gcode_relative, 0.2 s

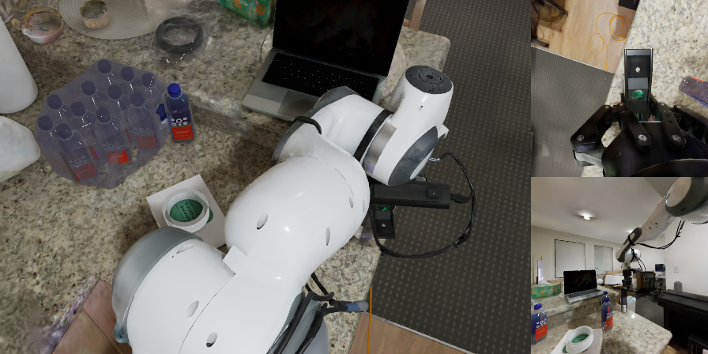R 555 -202 180, 0 1 -100, -23 97 1, 40. Camera -10 -130 1034, 54 16 -83, 29 -96 0

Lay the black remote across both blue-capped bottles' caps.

G91 G1 X-0.4 Y-0.1 Z0.0 A0.1 B-0.1 C0.1 S0.5
